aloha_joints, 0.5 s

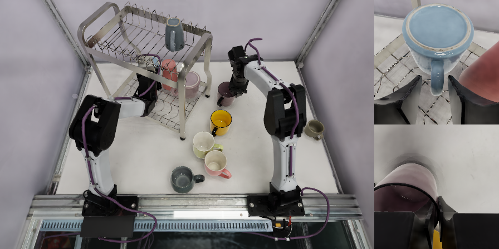R joints 15 129 109 -52 14 33, 479 -207 69, 38 -16 -91, -36 -93 1, 5. L joints -21 116 65 34 -29 -9, 537 186 117, 96 16 -25, 16 -99 1, 38. Camera -126 2 848, 50 2 -87, 0 -100 -2
[-0.366, 2.029, 1.141, 0.586, -0.508, -0.159, 0.42, 0.254, 2.245, 1.904, -0.902, 0.240, 0.573, 0.06]

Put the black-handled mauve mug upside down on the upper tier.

[-0.444, 1.770, 0.822, 0.592, -0.489, -0.343, 0.43, 0.243, 2.058, 1.885, -0.961, 0.129, 0.620, 0.00]
